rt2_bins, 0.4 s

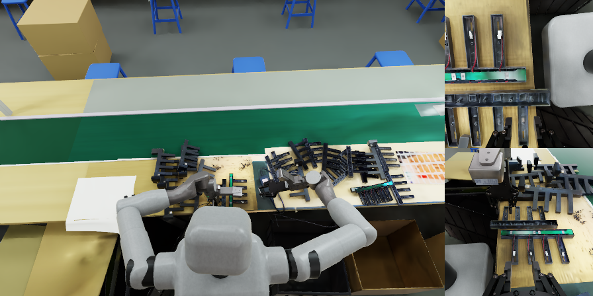R 401 -208 120, 4 89 -45, 100 -6 -3, 28. L 368 11 46, -1 -18 -98, -100 7 0, 30. Camera -136 -14 1333, 55 -1 -83, -4 -100 -2

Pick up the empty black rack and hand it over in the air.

0 128 129 128 128 128 128 147 128 129 123 132 128 127 147
